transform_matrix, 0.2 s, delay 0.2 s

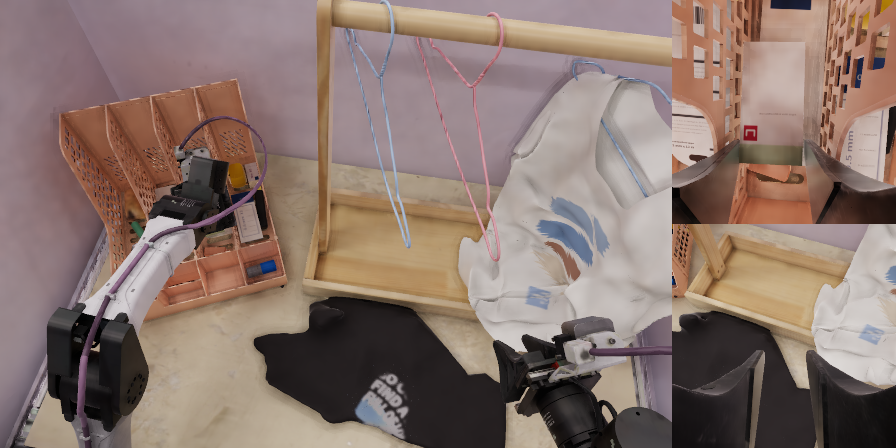R 321 -211 317, 89 34 -30, 35 -94 -1, 35. L 543 327 80, 52 35 -78, 49 -87 -7, 49. Camera 144 3 912, 46 7 -88, 16 -99 1
right matrix: 0.288 0.352 0.891 0.321 0.099 -0.936 0.338 -0.211 0.953 -0.010 -0.304 0.317; gripper: 0.035
left matrix: 0.699 0.488 0.524 0.543 0.344 -0.871 0.352 0.327 0.628 -0.066 -0.776 0.080; gripper: 0.049

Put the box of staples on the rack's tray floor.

right gripper: 0.036
left matrix: 0.710 0.434 0.555 0.539 0.342 -0.901 0.266 0.323 0.616 0.001 -0.788 0.086; gripper: 0.050
